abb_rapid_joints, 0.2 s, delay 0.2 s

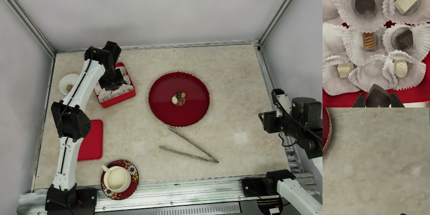R joints 5 50 51 -52 -1 0, 245 -377 207, 62 6 -78, 9 -100 -1, 44. L joints -21 146 145 -86 0 -39, 466 226 90, 5 -1 -100, 31 -95 2, 27. Camera -10 37 927, 40 -2 -92, -6 -100 0
T_ROB_R: MoveAbsJ [4.5,49.6,50.5,-52.1,-0.6,-0.1], vmax, fine, tool0;
T_ROB_R: g_MoveTo 43.7;
T_ROB_L: MoveAbsJ [-21.1,146.4,145.4,-86.1,-0.5,-39.0], vmax, fine, tool0;
T_ROB_L: g_MoveTo 27.2;

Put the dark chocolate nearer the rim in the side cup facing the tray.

T_ROB_L: MoveAbsJ [-20.8,151.5,144.6,-85.0,0.1,-39.7], vmax, fine, tool0;
T_ROB_L: g_MoveTo 23.4;
